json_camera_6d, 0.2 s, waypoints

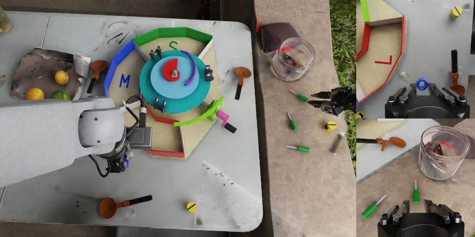R 417 -61 942, -46 -12 88, 68 -68 26, 28. L -141 118 792, 0 37 93, 0 93 -37, 23. Camera 896, 0 -37 -93
{"right": {"position": [0.417, -0.061, 0.942], "rotation": [-0.570, -0.720, -0.395, 0.681, -0.684, 0.263], "gripper": 0.028}, "left": {"position": [-0.141, 0.118, 0.792], "rotation": [1.000, 0.002, -0.004, -0.003, 0.929, -0.369], "gripper": 0.023}}

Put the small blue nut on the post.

{"right": {"position": [0.417, -0.061, 0.942], "rotation": [-0.569, -0.722, -0.394, 0.682, -0.682, 0.264], "gripper": 0.027}, "left": {"position": [-0.132, 0.096, 0.794], "rotation": [1.000, 0.024, -0.012, -0.027, 0.929, -0.369], "gripper": 0.000}}
